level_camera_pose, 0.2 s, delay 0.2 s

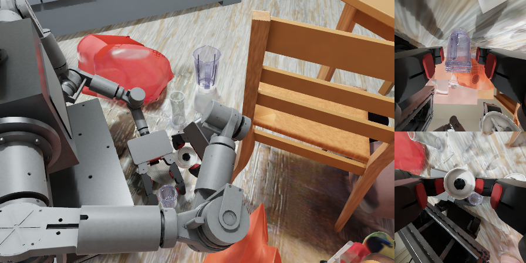R -44 918 662, -34 85 41, 54 53 -65, 60. L -122 1115 594, 38 44 -82, 91 -1 42, 106. Camera 1179, 0 76 65, 100 0 0
R489730415466585541554553435060 L470779398538544418591499542106

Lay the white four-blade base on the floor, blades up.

R489730415466585541554553435049 L469771404538544419591499542106
